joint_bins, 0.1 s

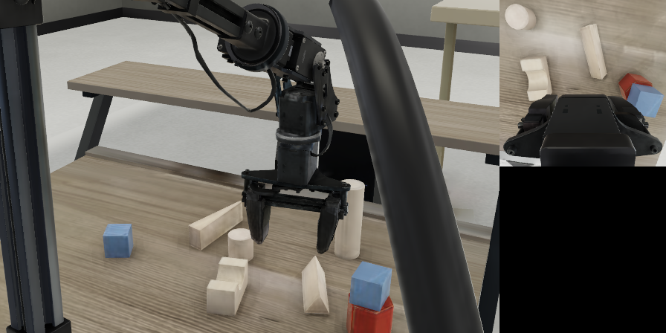R joints -5 2 22 1 65 -17, 286 -27 93, -2 0 -100, 18 -98 0, 51. Camera -190 -231 378, 82 43 -39, 46 -89 0

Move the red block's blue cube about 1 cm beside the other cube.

122 129 126 128 128 126 254
